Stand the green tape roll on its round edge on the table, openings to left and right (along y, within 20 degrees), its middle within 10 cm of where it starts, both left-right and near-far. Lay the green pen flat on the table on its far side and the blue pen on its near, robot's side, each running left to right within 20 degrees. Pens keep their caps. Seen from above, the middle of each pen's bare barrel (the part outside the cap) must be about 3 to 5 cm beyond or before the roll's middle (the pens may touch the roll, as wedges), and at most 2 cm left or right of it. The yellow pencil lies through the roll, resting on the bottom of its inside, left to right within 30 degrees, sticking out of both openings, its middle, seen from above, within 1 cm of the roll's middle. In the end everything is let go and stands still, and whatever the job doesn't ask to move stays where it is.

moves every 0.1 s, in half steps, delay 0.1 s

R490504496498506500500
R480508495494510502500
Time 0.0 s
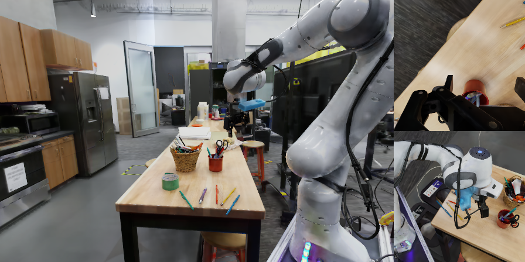C511 R548555483507599511418512444085e599463372

R458514487488522504494
R437520484482532507494
R421522482478540507492
R415522482474546505500
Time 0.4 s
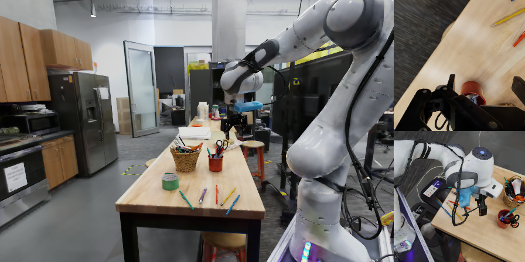C511 R542559480504600504411505454079e596463376

R413522483472548505493
R414522485472548505500
R416520484472548505493
R418520484470548507500
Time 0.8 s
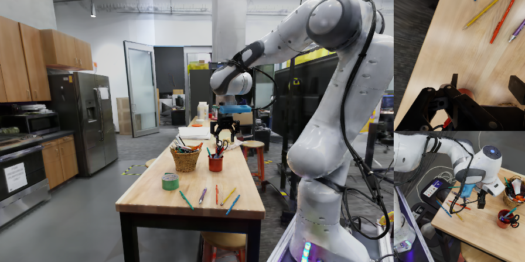C511 R530563477499600491403497476071e589462383

R417520482470548507492
R417518482470548507500
R417518482472548505493
R417518482472548505500
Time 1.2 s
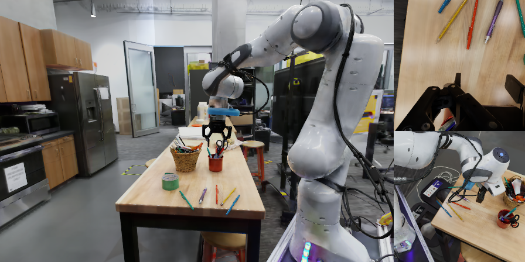C511 R518567474491597479400491501063e583462390

R415518480472548505493
R415518480470548507500
R415518482470548507493
R415520482472548507500
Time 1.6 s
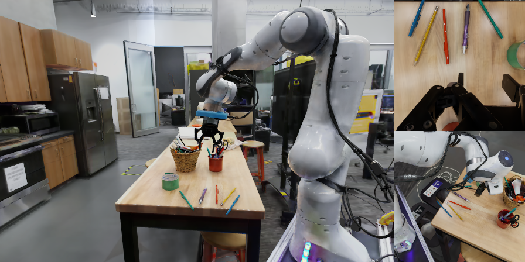C511 R508570471482594471403489523055e579463395

R416522484472548507494
R414524487474548507500
R414528489474550507494
R414530489474550507500
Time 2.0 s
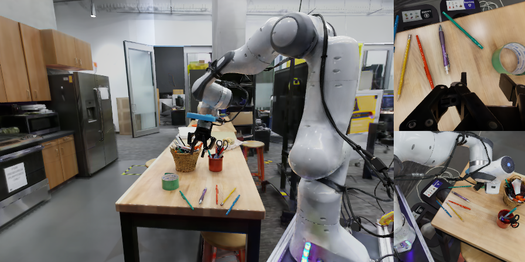C511 R497574467471589464412490546048e574464399

R420534490476548507495
R428534492478544505500
R444530494482536505500
R454526495484532504500
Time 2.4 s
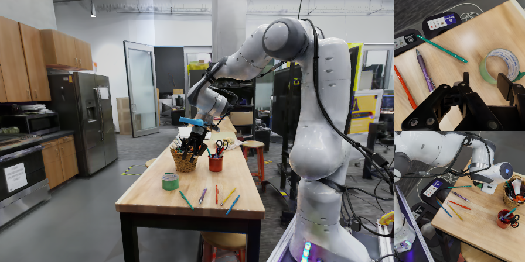C511 R485580465459582461426494567042e570466403

R464524495486528504500
R470520495488524502500
R474518495490522502500
R476516495492518502500
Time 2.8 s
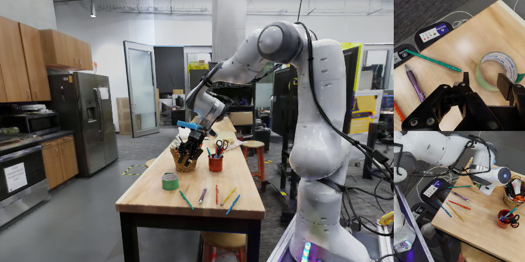C511 R480584464453579461434497575042e567467405

R482510497496514500500
R486510496496514500500
R486510496494514500500
R484514494494516502500
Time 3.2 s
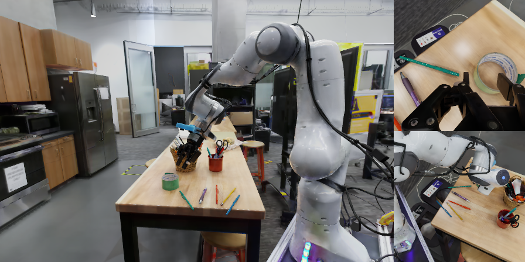C511 R479585464450578462438499578042e566468406

R486512496494514502500
R490510496496510500500
R492504498498506500500
R494500498
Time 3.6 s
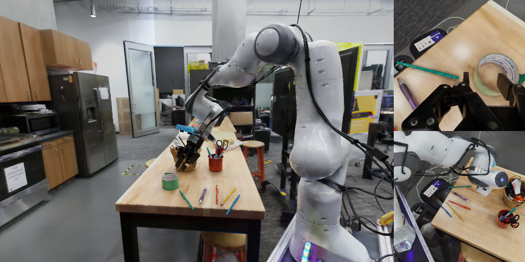C511 R478587463449577462440500580042e565468407

R492498500
R492498500
R494498498
hold
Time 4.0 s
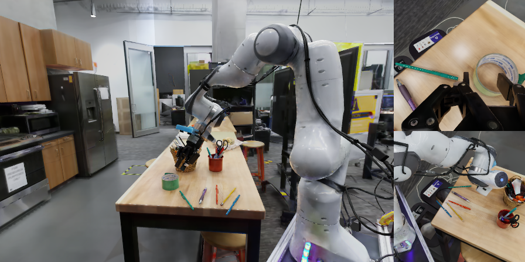C511 R477587464448577462442500581042e565468407

hold
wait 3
R496510496
R490522492
R480540487500500500493
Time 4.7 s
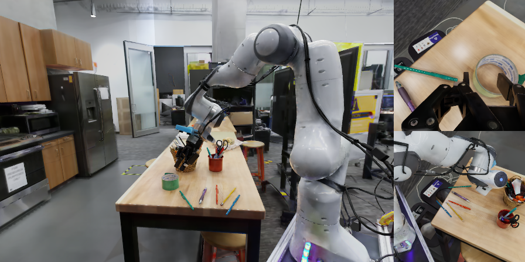C511 R476588463447577463443501582042e565468407

R475554483500500500493
R474558485500498500495
R482546491
R486538496
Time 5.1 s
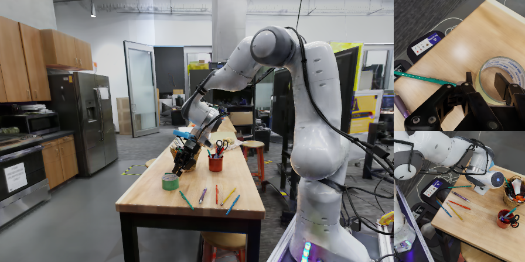C511 R473593460448577463444502583035e562470408

R488532502
R486528502504496504500
R486526502504496504500
R488520502502496504500
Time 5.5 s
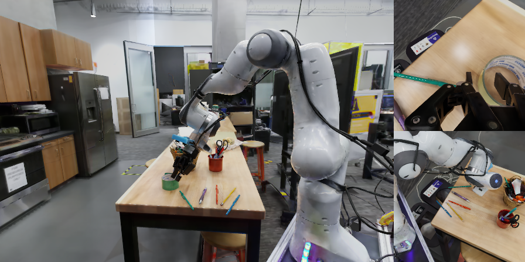C511 R472598459448577463444502583035e560471410

R488518502
R488518504502496502500
R488520504502496502500
R486522504502494502500
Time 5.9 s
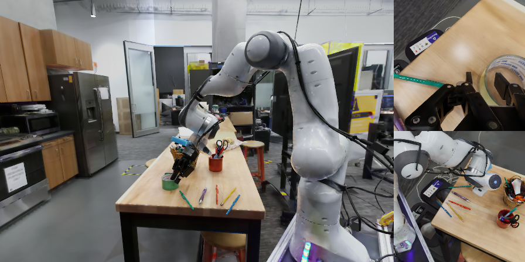C511 R472600458448577463445502583035e559472411

R486518504502494504500
R488512508504494504500
R488508510504496504500
R488504510
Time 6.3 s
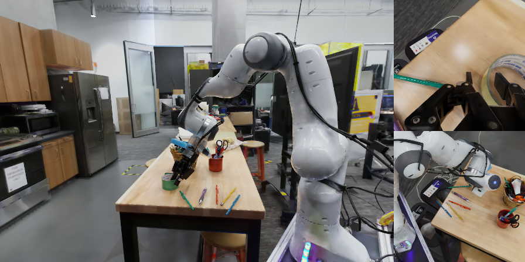C511 R471602458448577463444502583035e558472411

R490504508
R490504508
R492504506
R494504506
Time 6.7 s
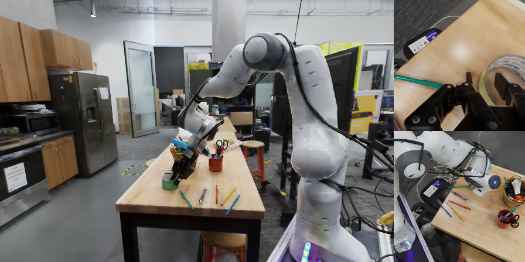C511 R471602458447577463443500582035e557473412

R496502504
hold
hold
hold
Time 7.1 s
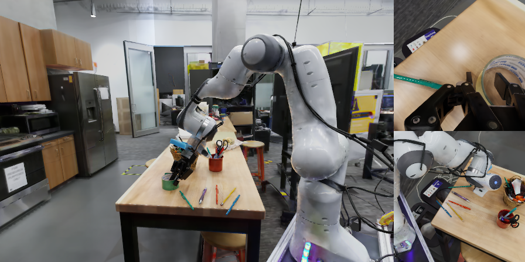C511 R470603459447577463443500582035e556473412

hold
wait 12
R502498498498500500465
R502498498498500500465
R502498498498500500468
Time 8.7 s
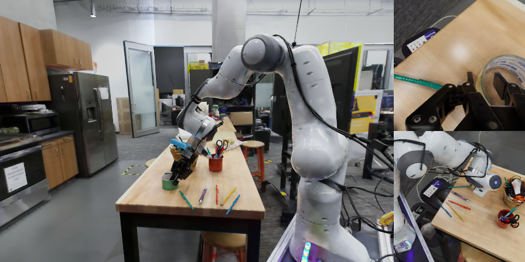C511 R470603459447577463443500582023e556473413

R502498500500500500477
R502498500500500500486
R502500500500500500492
R502500500500500500492
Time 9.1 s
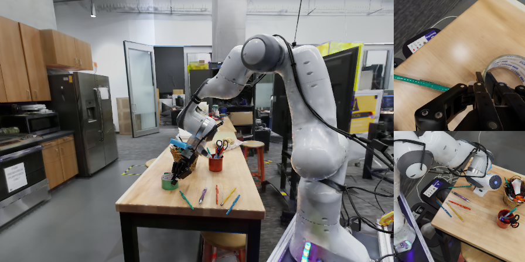C511 R470603459447576463442500582008e557473412

R502500500500500500492
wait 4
R502484498
R502468498
R494454486508500488493
R485444476515500476493
R481452469519500471493
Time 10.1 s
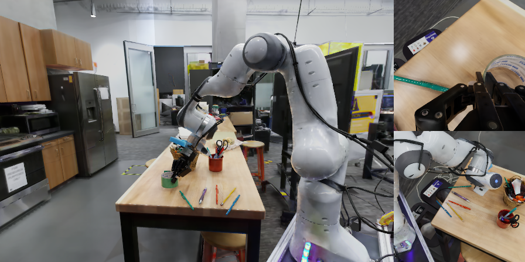C511 R470599458450578463442501582008e558472410

R479464469521500473493
R483480474519502479493
R489492482515502482493
R494498490514502484493
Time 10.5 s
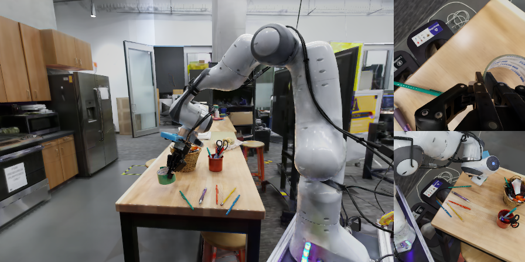C511 R466593454459585468442502581008e560469405

R492498492514502486493
R488496492516502486493
R486496492514502488493
R488496494512500492493
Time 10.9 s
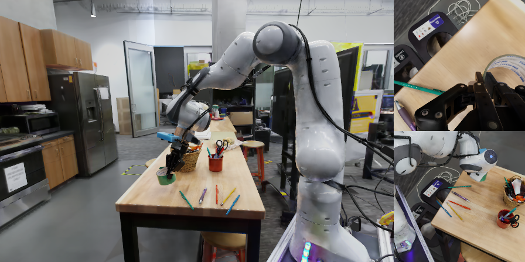C511 R466593452465589472442503582008e560469403

R488496498510500496493
R490498504508500498493
R492498504508502500493
R492498504508502500493
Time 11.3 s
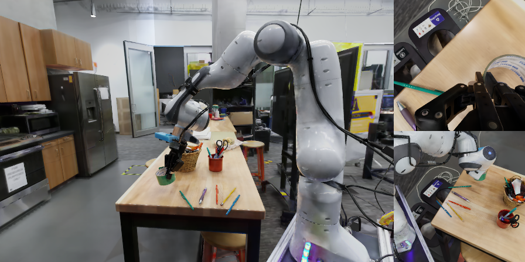C511 R466593452467591474442503582008e560469402

R492498500506500500493
R496500498
hold
hold
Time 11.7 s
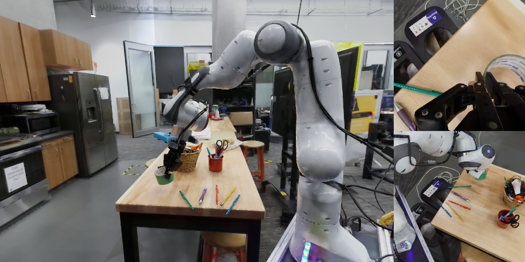C511 R465592452467591476442501582008e560468402

hold
hold
R500500498504500496493
R498502498508498492493
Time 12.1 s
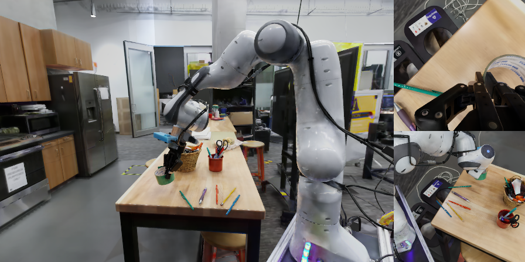C511 R465593452467592476442500582008e560468402

R496502494515496482493
R492504488521494475493
R488504486527494469493
R484504488531492467493
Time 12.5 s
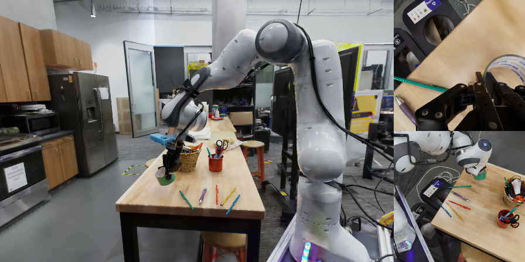C511 R466593451480597486440499580008e560468400

R482504493533492467493
R482506497531494465493
R486508500531494463493
R486512504531494461493
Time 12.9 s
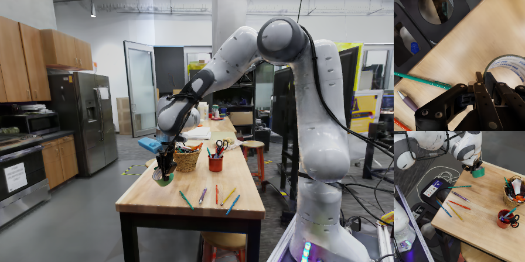C511 R464593447496600504436494576008e558469398

R486516506531494459493
R484518506531494457493
R482518509531494457493
R480518509533494457493
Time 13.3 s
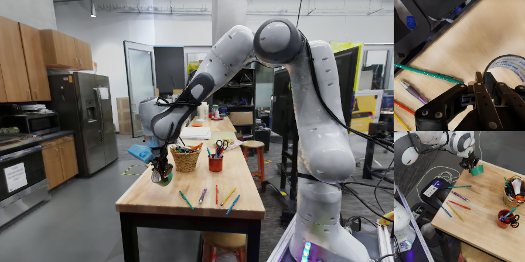C511 R464593445514597521431494572008e552471397

R480518509533494457493
R480518509535494457493
R478518507535494457493
R478518507535494457493
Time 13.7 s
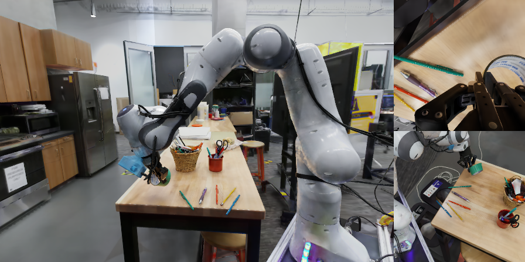C511 R463593444528589537428494569008e545475395

R478522507535496457493
R478526507533496457493
R480534509529496461493
R482538509523498467493
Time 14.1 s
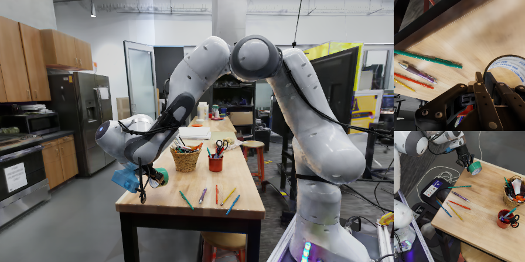C511 R461595443543573554424497565008e534482392

R486534510515500476493
R490530512509500482493
R492524512508500486493
R496520512506502488493
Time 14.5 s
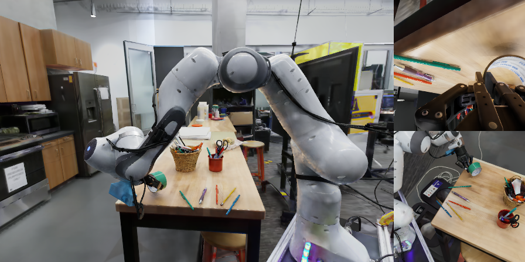C511 R460599443547566559423498564008e527488391

R498520508504502490493
R498520506502502490493
R498522506502502490493
R498524506502502492493
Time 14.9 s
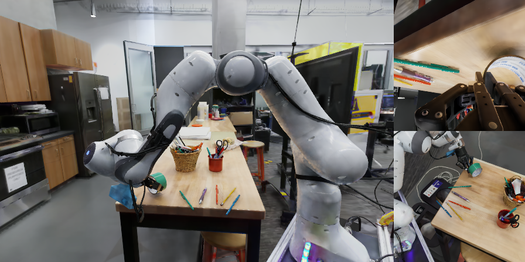C511 R460601444547565559423498564008e526490391

R498520506502502492493
R498516506502500492493
R496514506502500492493
R496512506500500492493
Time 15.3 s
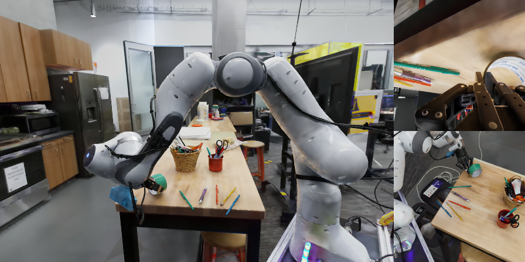C511 R460602444548565560423498564008e525491391

R496512504500500492493
R496512506500500492493
R498512504500500492493
R498508502500500492493
R500504500
